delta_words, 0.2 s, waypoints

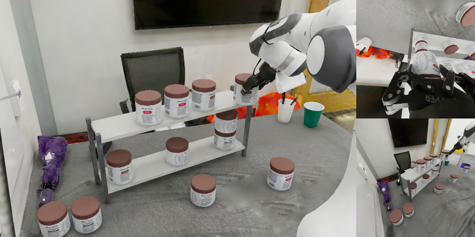R 280 487 1120, -34 82 46, -80 0 -60, 86. Camera 843, 0 48 88, 100 0 0

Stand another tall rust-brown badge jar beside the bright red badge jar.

R right 30 down 10 near 50 tipaway 0 close 40
